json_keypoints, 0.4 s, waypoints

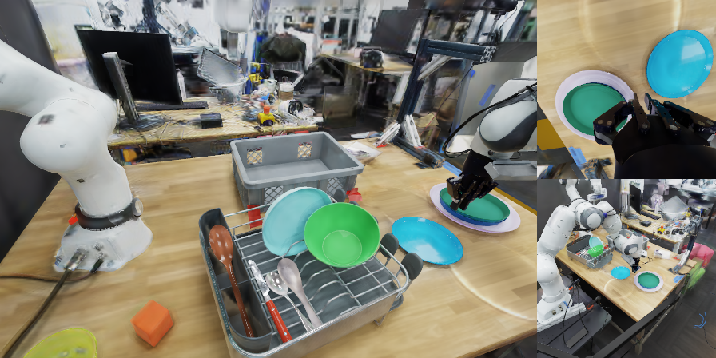R 591 -114 78, -2 4 -100, 20 98 4, 20. Camera 186 576 545, 80 -23 -56, -27 -96 2
{"arm": {"points": [593.7, -119.6, 197.5, 587.2, -134.2, 76.8, 595.3, -94.6, 78.4]}}

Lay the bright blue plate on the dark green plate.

{"arm": {"points": [526.4, -141.4, 175.5, 531.0, -110.8, 57.9, 537.5, -74.9, 74.3]}}
